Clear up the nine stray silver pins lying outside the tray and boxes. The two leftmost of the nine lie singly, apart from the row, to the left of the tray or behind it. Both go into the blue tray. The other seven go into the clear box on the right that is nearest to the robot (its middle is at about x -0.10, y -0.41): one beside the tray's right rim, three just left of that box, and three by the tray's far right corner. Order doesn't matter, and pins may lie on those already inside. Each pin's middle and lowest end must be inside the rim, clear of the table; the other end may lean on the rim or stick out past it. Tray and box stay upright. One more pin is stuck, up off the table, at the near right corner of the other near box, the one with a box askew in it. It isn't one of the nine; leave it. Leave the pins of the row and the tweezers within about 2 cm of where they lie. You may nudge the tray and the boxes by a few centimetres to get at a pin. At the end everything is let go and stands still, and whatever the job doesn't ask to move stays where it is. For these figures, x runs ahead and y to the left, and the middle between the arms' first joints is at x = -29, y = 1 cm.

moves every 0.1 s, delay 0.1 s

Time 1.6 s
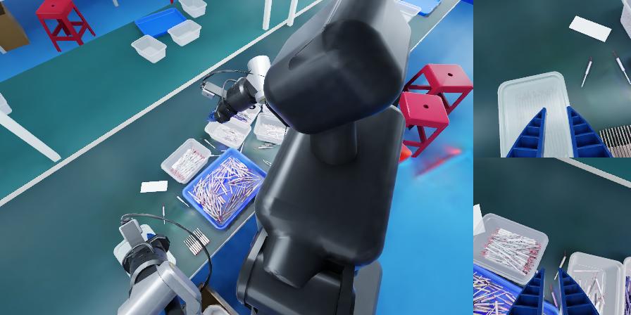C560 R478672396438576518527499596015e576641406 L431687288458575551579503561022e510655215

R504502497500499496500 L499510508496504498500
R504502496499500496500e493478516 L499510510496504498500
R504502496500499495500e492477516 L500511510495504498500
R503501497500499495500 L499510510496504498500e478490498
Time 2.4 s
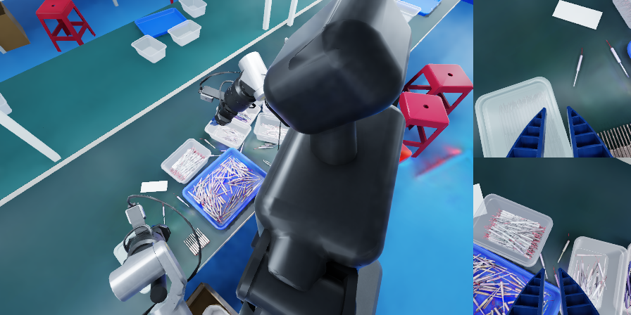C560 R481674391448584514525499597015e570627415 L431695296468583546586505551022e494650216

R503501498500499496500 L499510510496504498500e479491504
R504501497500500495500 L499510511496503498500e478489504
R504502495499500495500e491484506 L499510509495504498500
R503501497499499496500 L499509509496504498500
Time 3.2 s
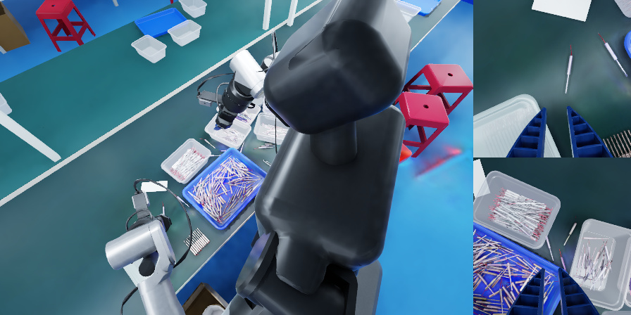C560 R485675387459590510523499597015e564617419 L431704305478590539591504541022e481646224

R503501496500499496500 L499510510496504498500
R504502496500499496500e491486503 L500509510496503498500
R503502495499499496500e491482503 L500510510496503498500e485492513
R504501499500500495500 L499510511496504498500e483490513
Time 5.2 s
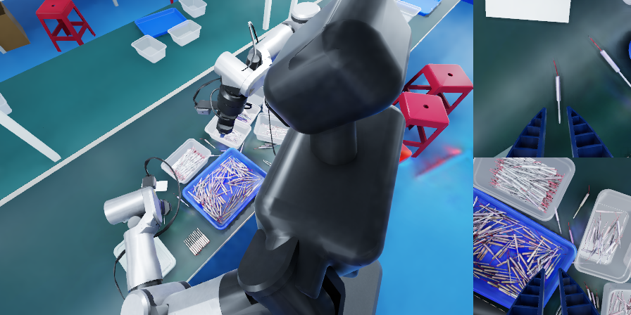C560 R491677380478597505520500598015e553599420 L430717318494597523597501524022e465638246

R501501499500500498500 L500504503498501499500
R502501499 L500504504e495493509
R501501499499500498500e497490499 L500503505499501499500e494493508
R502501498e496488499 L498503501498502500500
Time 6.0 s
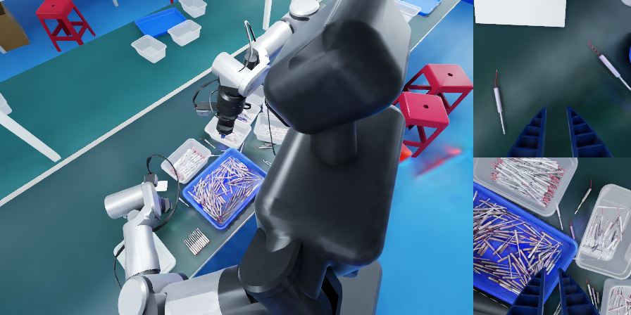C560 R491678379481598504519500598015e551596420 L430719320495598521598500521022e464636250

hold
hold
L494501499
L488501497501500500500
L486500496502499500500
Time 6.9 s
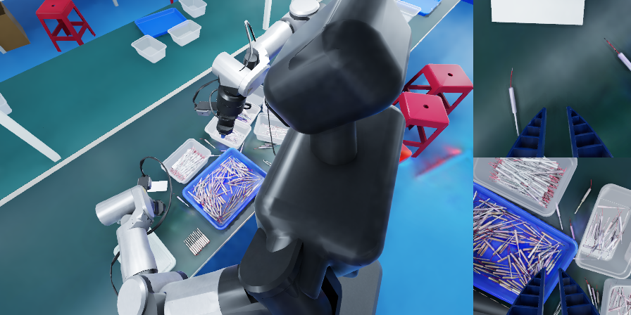C560 R491678380481598504519500598015e551596420 L422720318495597524598500521022e463636251

L488501494501499500500
L489500496502499500500
L490500498
L492500497
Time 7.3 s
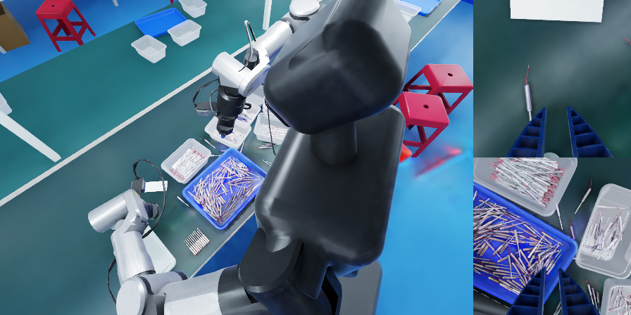C560 R491678380481598504519500598015e551596420 L418720316494597525598500522022e463635250

L493499499502499500500
L494499500
L494500498
L494501498
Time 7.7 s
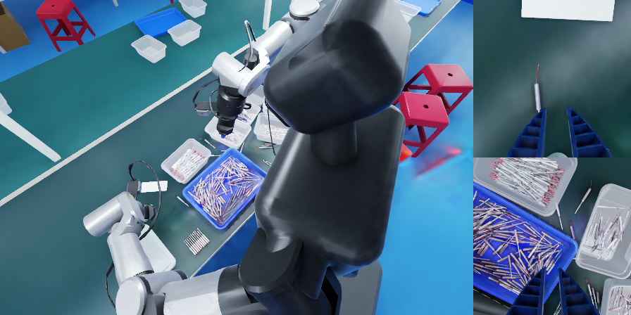C560 R491678380481598504519500598015e551596420 L415721315494596527598500522022e463635251

L495500500
L495499500502499500500
L495499500
L495500497
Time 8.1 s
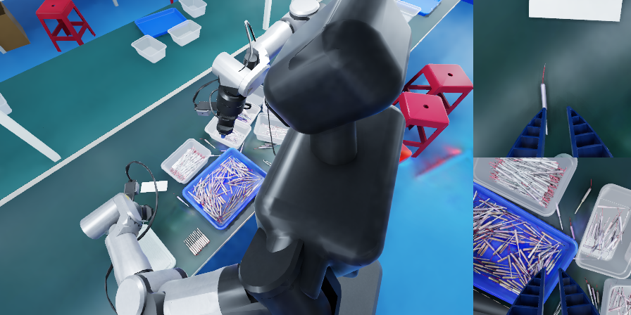C560 R491678380481598504519500598015e551596420 L413721315494596528597500522022e463635252

L495500497
L495499500
L496500501502500500500
L496500500
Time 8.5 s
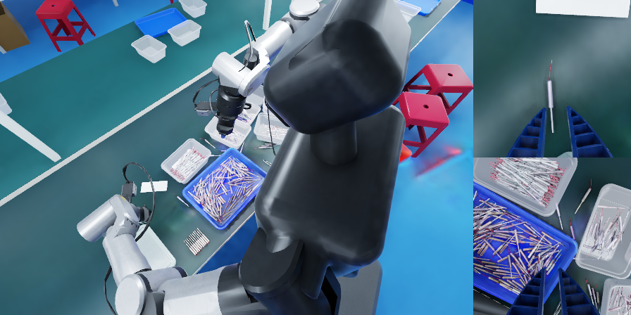C560 R491678380481598504519500598015e551596420 L411721315494595529598500522022e462635252

L496500498
L496500499
L496499500
L498499500
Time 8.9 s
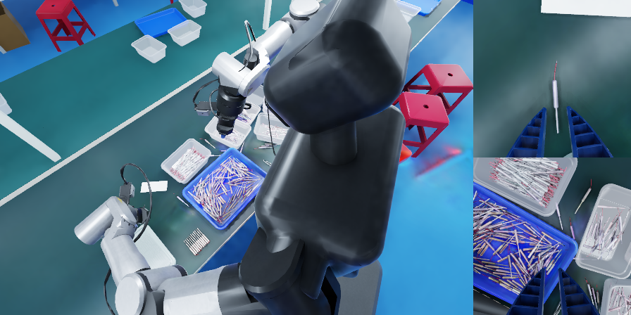C560 R491678380481598504519500598015e551596420 L410721314494595529597500522022e462634253

hold
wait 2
L499501502
L499503502
L500504502
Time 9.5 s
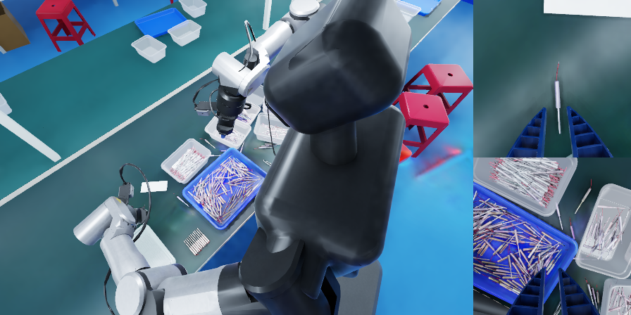C560 R491678380481598504519500598015e551596420 L410721314494595530597499523022e462635254

L500505502
L500503501
L501503501500501500500
L500504501
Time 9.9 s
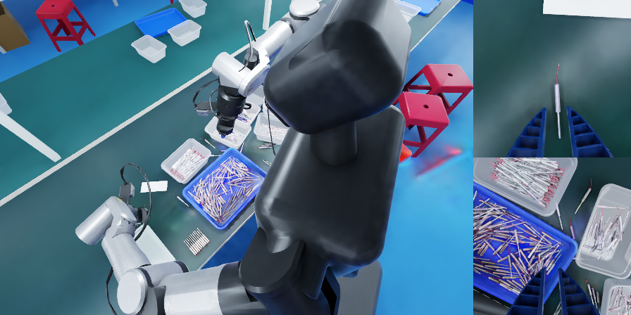C560 R491678380481598504519500598015e551596420 L409723315494595530598500522022e463635255

L500505502
L500504502
L501503501
L501503501
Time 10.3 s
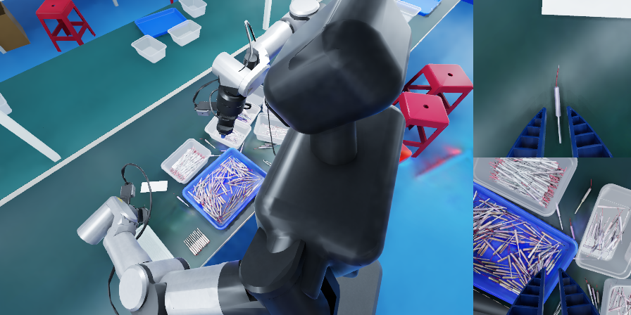C560 R491678380481598504519500598015e551596420 L409724315494595530598500522022e463635257

L500504501
L500505501
L500505501
L501503501
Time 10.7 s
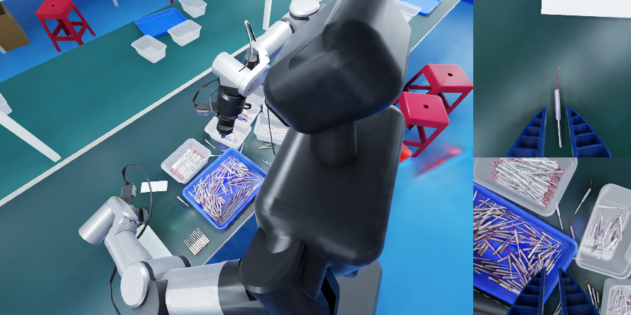C560 R491678380481598504519500598015e551596420 L409726316494595530598500522022e463636258

L500503501
L500504501
L500505502
L500505502
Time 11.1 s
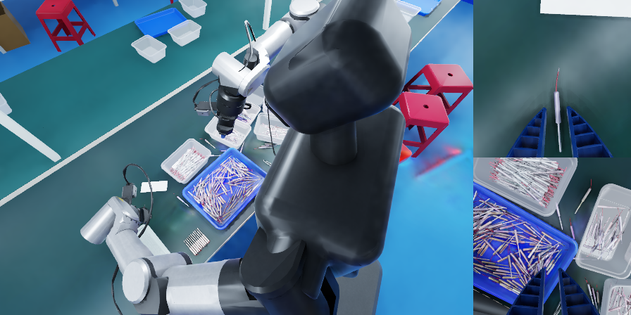C560 R491678380481598504519500598015e551596420 L409728316494595530598500522022e463636260

L500502501
L500502500
L500502500
L501502500
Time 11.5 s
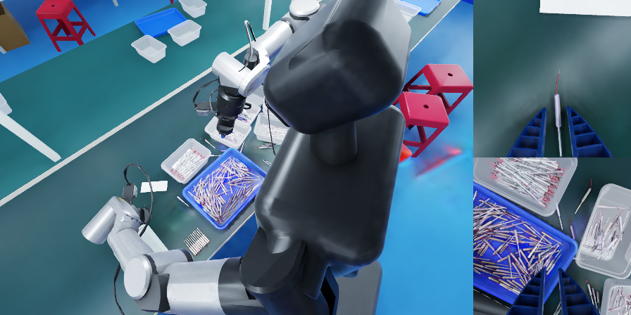C560 R491678380481598504519500598015e551596420 L409729316494595530598500522022e464636262

L500502501
L500503500
L500500500
L500500500
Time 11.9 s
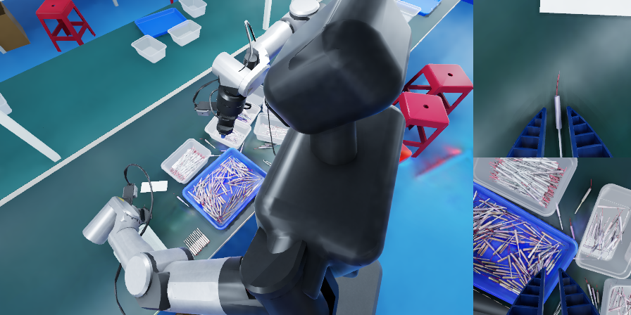C560 R491678380481598504519500598015e551596420 L409729317494595530598500522022e464636262

hold
hold
hold
hold
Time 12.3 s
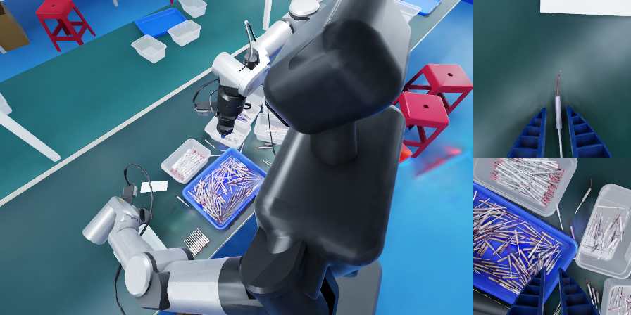C560 R491678380481598504519500598015e551596420 L409729316494595530598500522022e464636262

L500500500500500500477
L500500500500500500477
L500500500500500500491
L500500500500500500495
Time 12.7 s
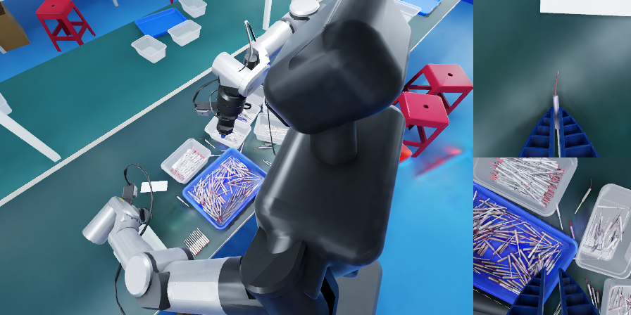C560 R491678380481598504519500598015e551596420 L409729316494595530598500522005e464636261

L500500500500500500495
L500500500500500500495
L507488504
L514476509
L523471511
L532472513
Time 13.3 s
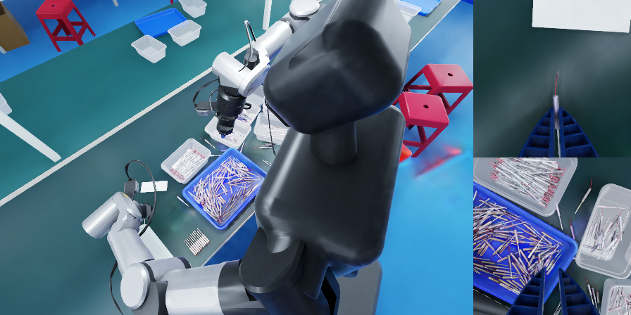C560 R491678380481598504519500598015e551596420 L415721320494595530597499523005e463636255

L526484509
L517495504
L513499501
L513499502
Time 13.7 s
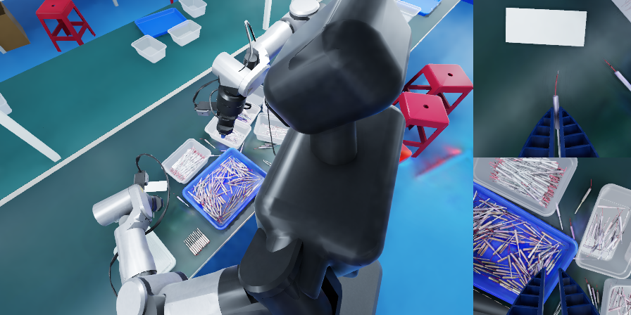C560 R491678380481598504519500598015e551596420 L424716324494595530598499522005e463636250

L513499502
L514499502
L513499502
L513500502
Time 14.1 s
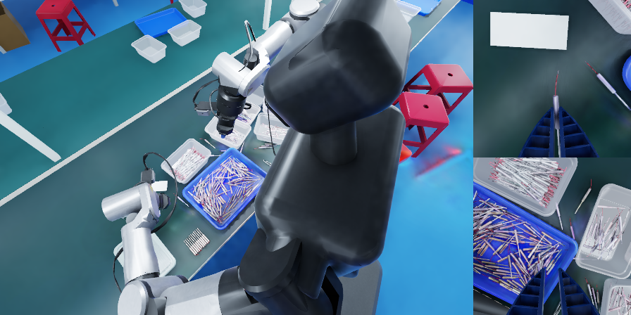C560 R491678380481598504519500598015e551596420 L429715326494595530598499522005e464637248

L513501502
L513501502
L514500502
L514500502
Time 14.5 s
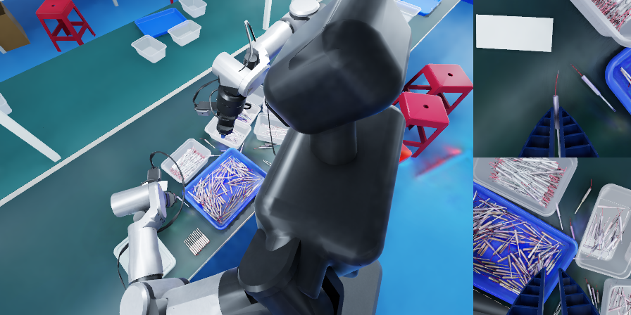C560 R491678380481598504519500598015e551596420 L435715327494595530598499522005e465638247

L514501502
L514501503
L515501503
L515501504
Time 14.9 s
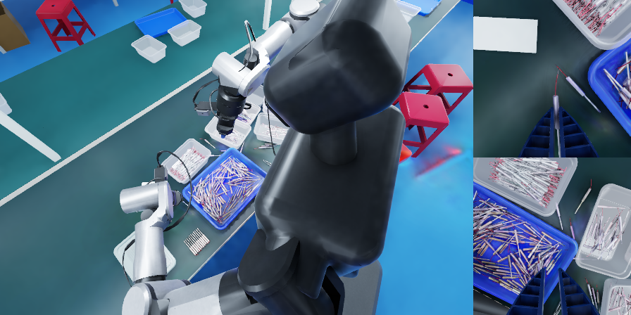C560 R491678380481598504519500598015e551596420 L440715328494595530598500522005e466639247

L515501503
L515500504
L515501504
L516501504
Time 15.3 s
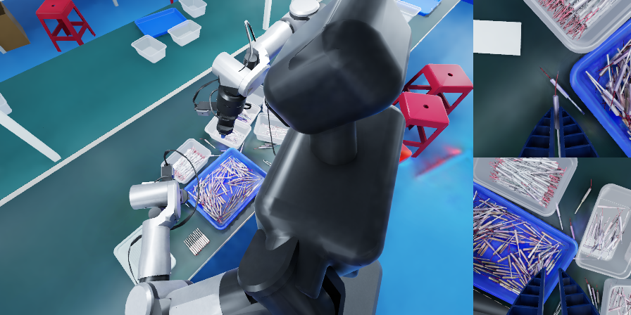C560 R491678380481598504519500598015e551596420 L446715330494595530598500522005e466640247

L515501503e498498500
L515501504e497497500
L513499503
L513499504
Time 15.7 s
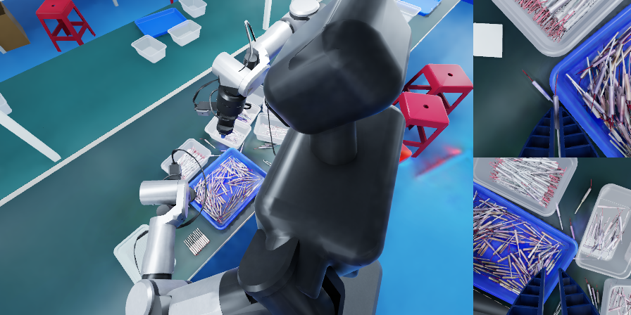C560 R491678380481598504519500598015e551596420 L452716332494595530598499522005e466640248

L514500504
L516501504
L516501503
L515501504e498497502
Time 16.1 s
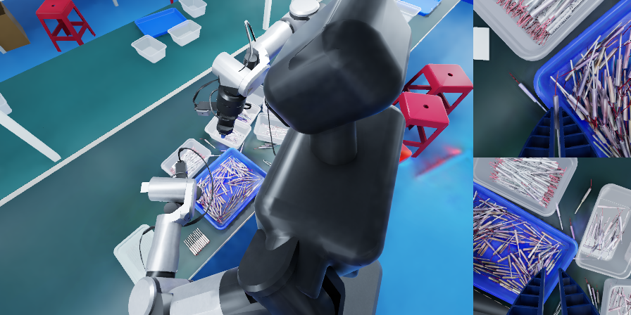C560 R491678380481598504519500598015e551596420 L457715333494595530598500522005e467641249

L515502504e497496503
L513501504
L512502503
L512502504
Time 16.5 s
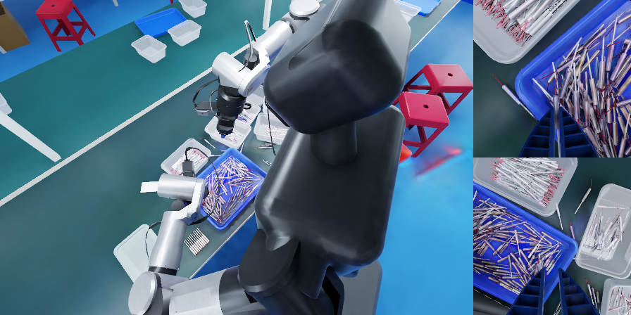C560 R491678380481598504519500598015e551596420 L463716335494595530598500522005e467641250

L511502503
L510502503e497497503
L509502502e496495502
L506502502
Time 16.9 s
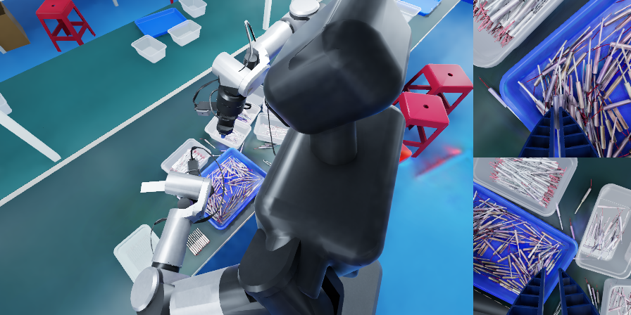C560 R491678380481598504519500598015e551596420 L467717336494595530598499522005e467641252

L505503501
L506503502
L506503502
L505503502e497496502
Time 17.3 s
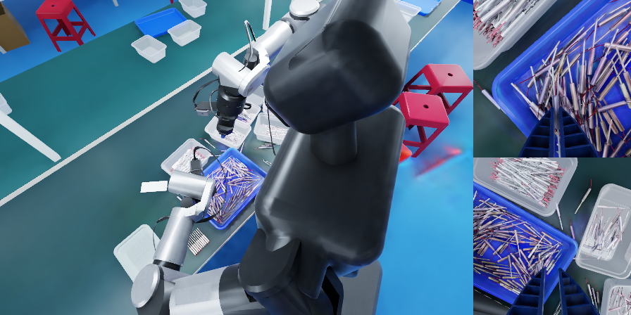C560 R491678380481598504519500598015e551596420 L469718337494595530598500522005e467641253

L504503501e496495503
L502503501
L502503500
L504503502
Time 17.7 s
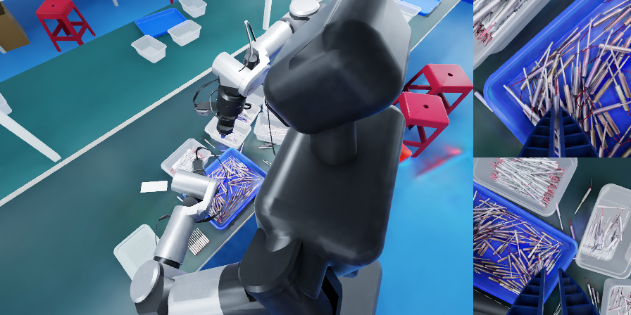C560 R491678380481598504519500598015e551596420 L470719338494595530598500522005e466641254

L503502501
L503503500
L502504501
L503505501e498497502
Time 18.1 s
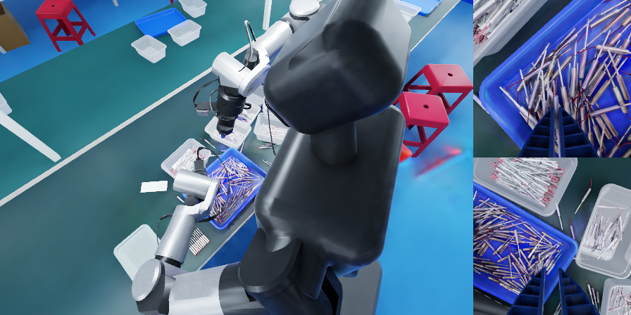C560 R491678380481598504519500598015e551596420 L471720338494595530598500522005e467641255

L503504501e497497502
L501504501
L500503501
L501501501
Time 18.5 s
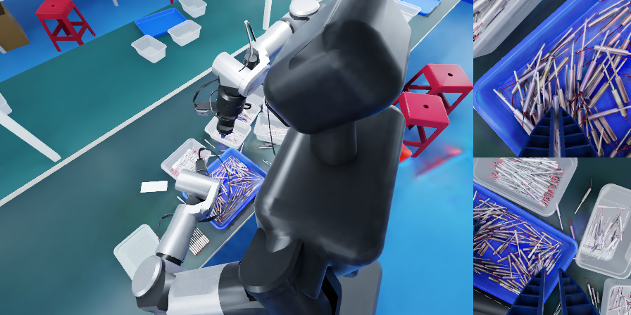C560 R491678380481598504519500598015e551596420 L472722339494595530598499522005e467641256

hold
hold
hold
L501501500501500501514
L501501500501500501508
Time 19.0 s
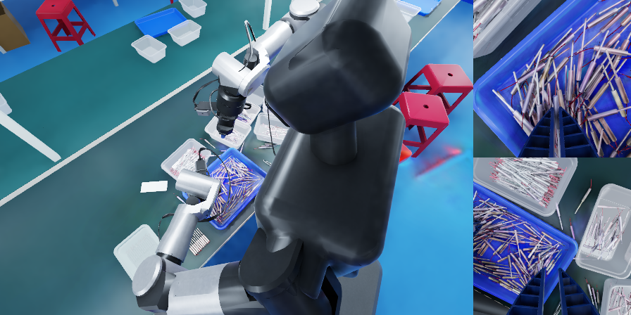C560 R491678380481598504519500598015e551596420 L472722339493595530598500522008e467641256

hold
hold
hold
hold
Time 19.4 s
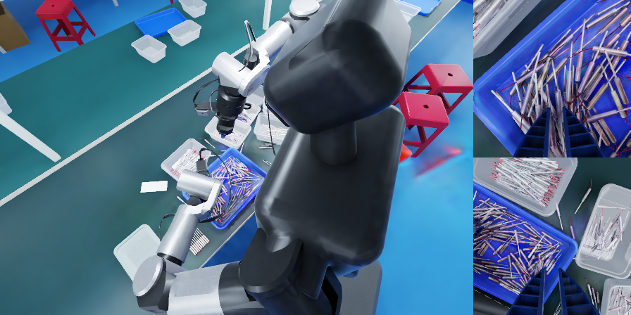C560 R491678380481598504519500598015e551596420 L472722339493595530598500522013e467641255

L494497499
L489494498
L485491499
L486491499
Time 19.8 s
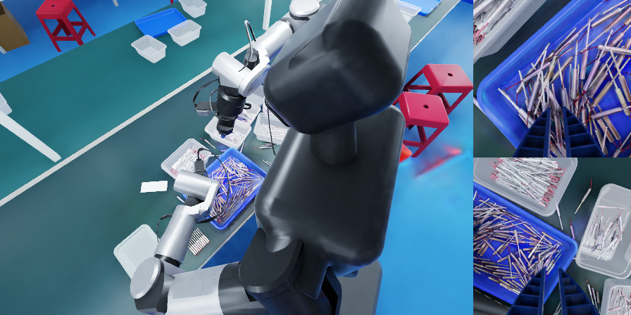C560 R491678380481598504519500598015e551596420 L469720338494595530598500521013e466640255

L487493499500499500500
L487496499499493495500
L485497499498488492500
L488498500499492495500
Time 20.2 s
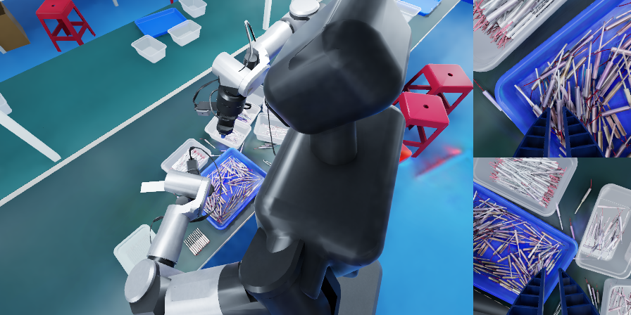C560 R491678380481598504519500598015e551596420 L465718337497596528595494530013e464638254

L490498499499493496500
L488499498499491494500
L486499498499491494500
L486499498499492494500
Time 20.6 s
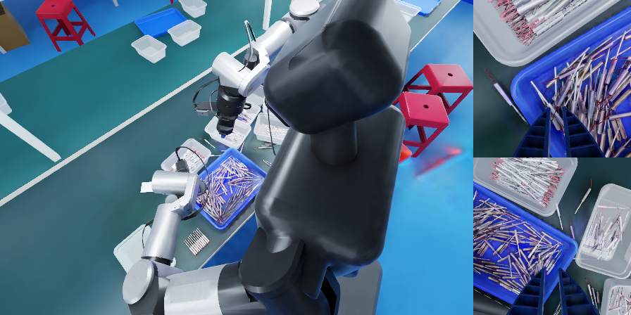C560 R491678380481598504519500598015e551596420 L460718336502596527590487541013e464637255

L485499499499492494500
L484499499499491495500
L489499499499493496500
L490499499499493495500
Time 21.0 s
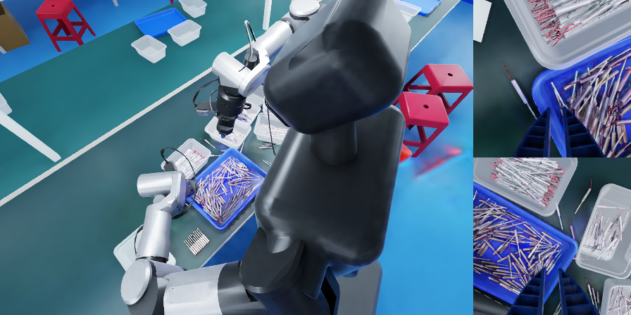C560 R491678380481598504519500598015e551596420 L455718335506596526584481551013e463636256

L489499499499493495500
L488499499499493495500
L492500500499494496500
L492500500499493495500
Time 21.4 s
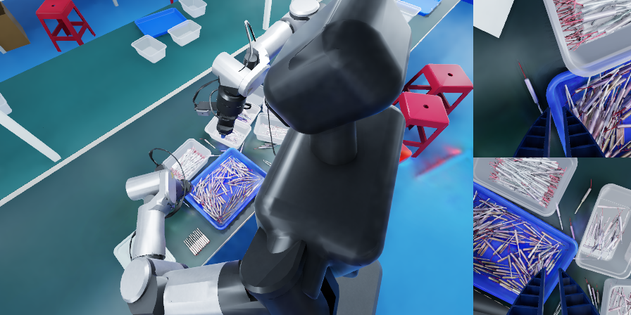C560 R491678380481598504519500598015e551596420 L451718334511596525577476559013e463635257

L493500500499492494500e497494506
L492499500499492495500e497494506
L492500499499494497500
L494501499499496497500
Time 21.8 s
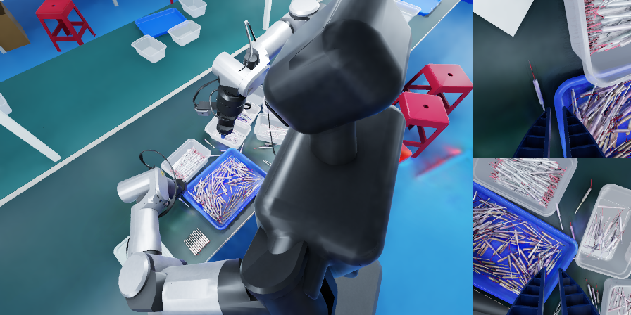C560 R491678380481598504519500598015e551596420 L448718334515596525568471568013e462634259

L496501500500497497500
L495501500
L496501500499498499500
L497501501499498498500
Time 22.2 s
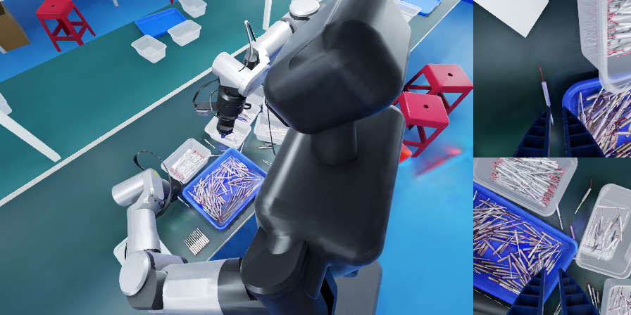C560 R491678380481598504519500598015e551596420 L446719333517595525565470570013e462634260

L496501501500498498500
L496501500500498499500
L496501501500498499500
L496501502500498498500
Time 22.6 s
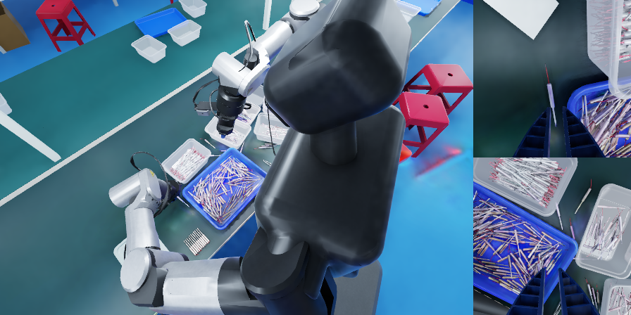C560 R491678380481598504519500598015e551596420 L444720333518595525562469572013e462634262

L496501501500498498500
L497501500500498498500e498495505
L497501500500498498500e498495505
L494501499
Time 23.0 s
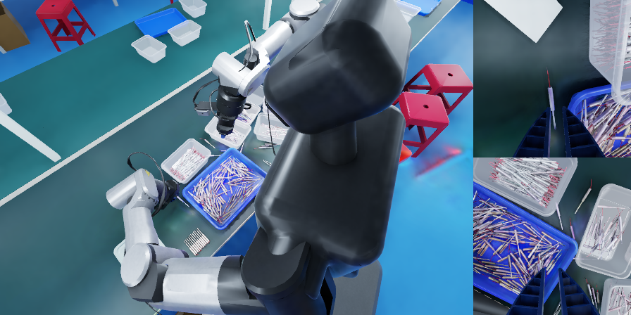C560 R491678380481598504519500598015e551596420 L443720333520594526559467574013e462633264

L497501500
hold
hold
hold
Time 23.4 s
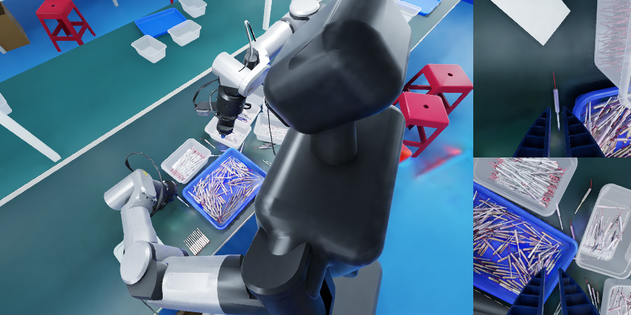C560 R491678380481598504519500598015e551596420 L442721333520594526559467574013e462633265

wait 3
L501503501
L502506501
L502508501
L501508500
L501507500
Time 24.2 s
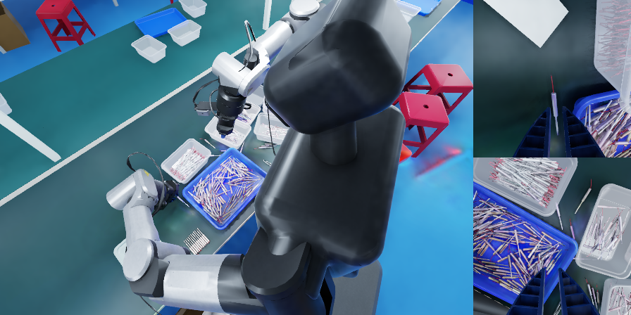C560 R491678380481598504519500598015e551596420 L443723334520594526559467574013e463634266

L501507500
L502506499
L501506499
L501506500
